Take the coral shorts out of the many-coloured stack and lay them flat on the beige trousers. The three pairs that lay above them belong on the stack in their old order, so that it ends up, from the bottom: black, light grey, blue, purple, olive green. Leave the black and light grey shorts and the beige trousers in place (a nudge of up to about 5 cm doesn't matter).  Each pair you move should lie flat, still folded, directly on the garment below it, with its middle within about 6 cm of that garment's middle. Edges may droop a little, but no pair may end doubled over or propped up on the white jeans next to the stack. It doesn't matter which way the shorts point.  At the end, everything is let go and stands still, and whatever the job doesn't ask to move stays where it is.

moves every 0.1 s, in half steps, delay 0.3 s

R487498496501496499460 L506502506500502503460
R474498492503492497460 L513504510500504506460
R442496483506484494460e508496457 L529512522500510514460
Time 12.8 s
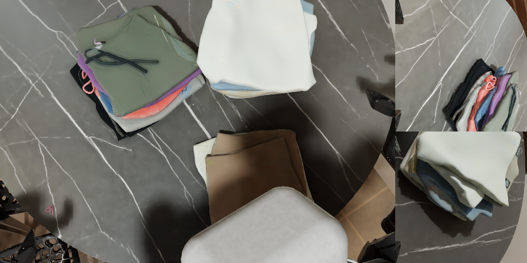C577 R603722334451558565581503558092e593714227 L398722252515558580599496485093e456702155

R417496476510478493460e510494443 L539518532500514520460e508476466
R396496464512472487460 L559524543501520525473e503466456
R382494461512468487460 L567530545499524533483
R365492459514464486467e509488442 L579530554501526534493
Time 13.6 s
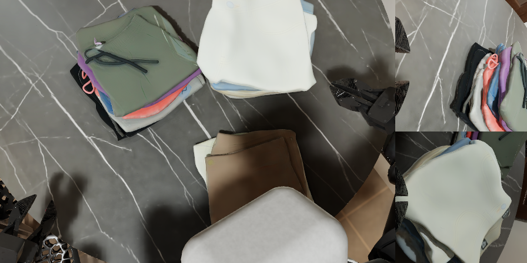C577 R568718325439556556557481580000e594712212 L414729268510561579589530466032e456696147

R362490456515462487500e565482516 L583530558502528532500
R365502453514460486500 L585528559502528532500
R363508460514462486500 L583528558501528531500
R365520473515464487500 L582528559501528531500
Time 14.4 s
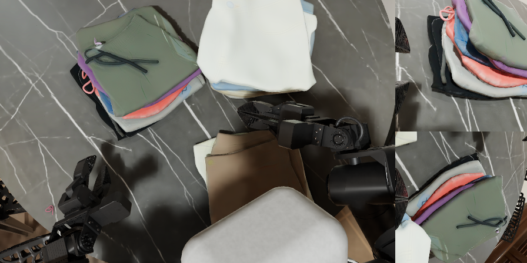C577 R515721312428560536506455589000e604710221 L441741290504565575545566440032e437697156

R400570501511474488500 L579528556501526531500
R415554502510480493500 L567526548499522527500
R432544499506484494500 L556520543500518523500
R455528501504488496500 L537514528500512514500
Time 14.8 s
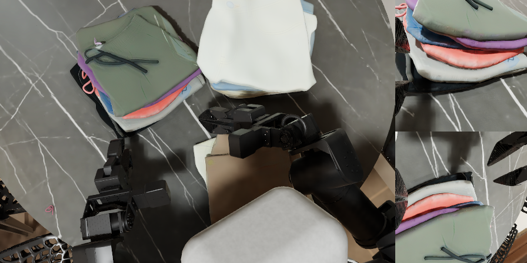C577 R494734312427563527486447584000e599712232 L456747301501566575516574435032e434704169

R468518502503492497500e491498530 L527508518500508508500
R484508502e500496520 L511502508501504504500
R496504499 L507500504
hold
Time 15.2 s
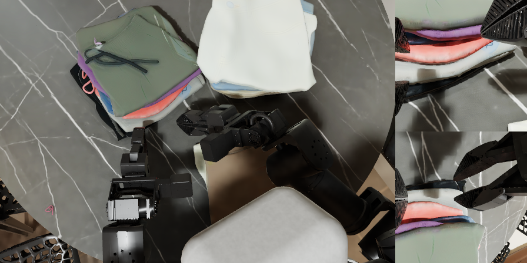C577 R483741312427564523478445581000e594713239 L463750307500566575501575434032e436708177

hold
hold
hold
hold
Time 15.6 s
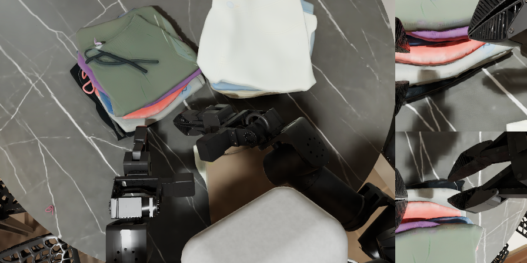C577 R483741312427564523477445580000e593712241 L464750308500565576500576435032e437709179

hold
R492506509 L503510520
R485514516 L506518539
R471520525 L507522554
R464526529 L508522558
R461528532503498500500 L505516547
R461528532e475492543 L504510534
R468524528e481490543 L500506523
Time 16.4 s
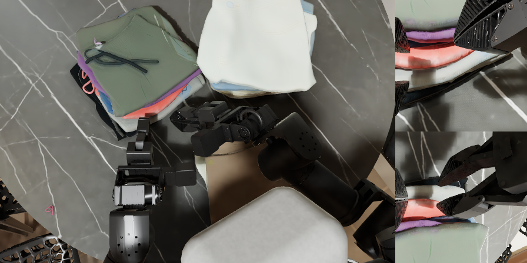C577 R479746317427564523477445580000e590712245 L465754317500566576500576434032e439711185

R475520523 L500502517
R485518516 L500502506499500501486
R487512510 L500502497500500500486
R492508506 L500500494500500500472
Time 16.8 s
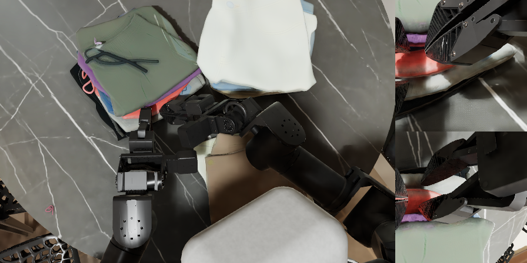C577 R473751323427565523476444579000e586711251 L466756321501566575500575434032e441713190

R492506506e503492520 L499502496500500500477
R493500504e505492518 L500506494499500501482
L500504494500500500482
L499504496500500500483
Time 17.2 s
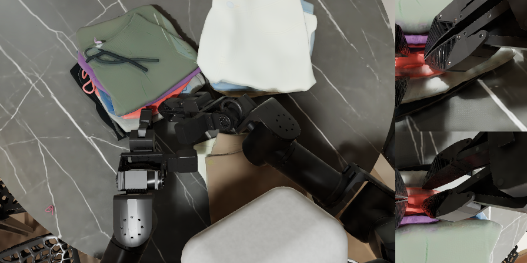C577 R471753324427564523477445580000e585711253 L466756322501565576500576435019e441713191

L499504496
L499504496
L499504496
L500504497
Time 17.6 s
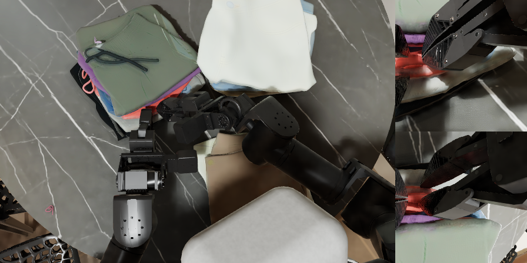C577 R471754324427564523476444580000e585710255 L466756322500565576499576435019e441713190

L500504497
L500504497
L500504497
L500504497
L500502497
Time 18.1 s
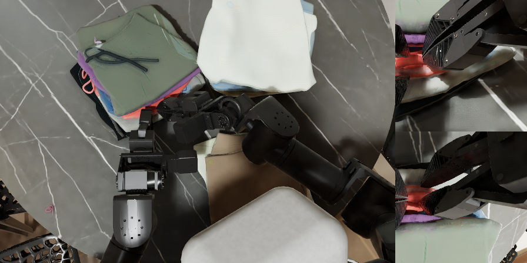C577 R471753325427564523476444579000e585710255 L466756322500565576499576435019e441713190

L500502497
L500504497
R500498497 L503502489
L505500480497500500490
R499494499 L512498464
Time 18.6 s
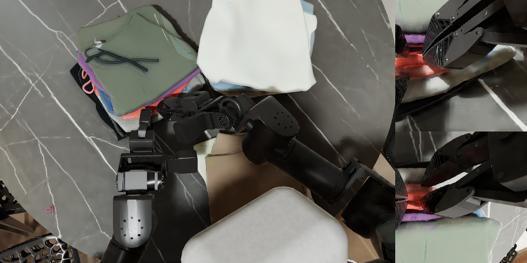C577 R471753325427564523476444579000e585710255 L466756322500565576499576435019e441712190

R501492499 L517496453494500500490
R500486500e509494514 L523490442490500499490
R500482503e510492515 L528482439489502497490
R500476508 L530476434489502497490
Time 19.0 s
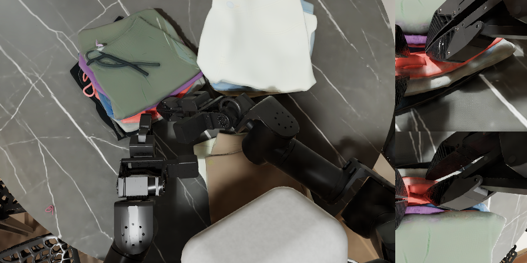C577 R471753324427565523476445580000e586710255 L466755316499566575499575434019e441712186

R500472508 L531472430487502499490
R500476506 L523468425487506499490
R500476508 L514464425490508496490
R500476508 L497464419500510497490
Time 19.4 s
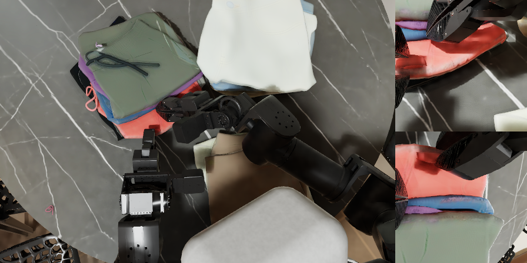C577 R471750323427565522475445580000e587709256 L469751303498573568499568427018e440709179

R502478507 L491466414507512498490
R500482506e507492513 L483476411513514501500
R500500500 L500500500500500500500
R500500500 L500500500500500500500
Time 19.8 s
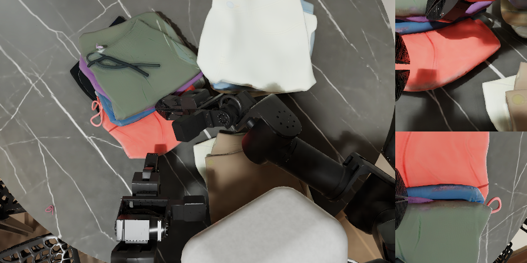C577 R471746324427565522476445580000e587709257 L470744286505574567495567426000e435704169

L503476511511502497500
L497496486
L497496503
L499494504
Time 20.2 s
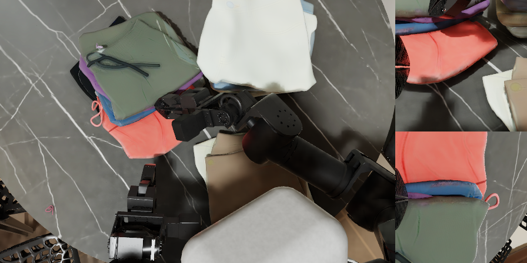C577 R471746324427564523476444580000e588708258 L470743282507572569493570428000e430698163

L499494504
L499496504
L499496504
L497496503
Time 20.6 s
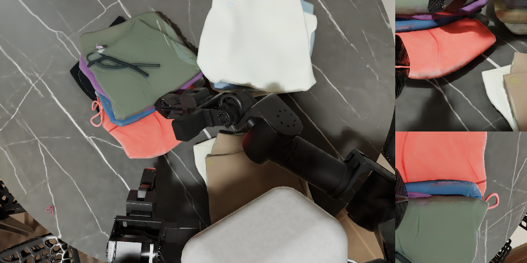C577 R470745324427564523476444579000e588708258 L470743282507572569493569428000e429696161

L499498501
hold
hold
hold
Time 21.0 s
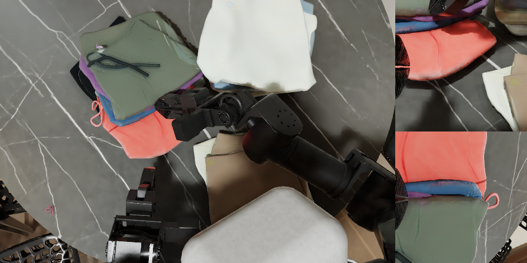C577 R471745324427564523476444579000e588708258 L470743283507572569493570429000e429696161

R504502493 L500506503508496500536
R510504487 L500514506514494500536
R514514480497500500500 L501538504520488500531
R515520478 L500548511533482501513
R508526486 L504562507534482499500
R501530496 L504564504534482499500
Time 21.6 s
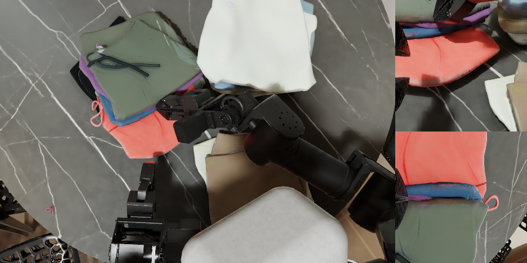C577 R472746322427564523476444580000e589709257 L469744286503562578496578438033e433697159

R501528499 L501550504524486498500
R500522497 L503538500513490498500
R497512494 L501516501506496500500
R499506496 L503508500
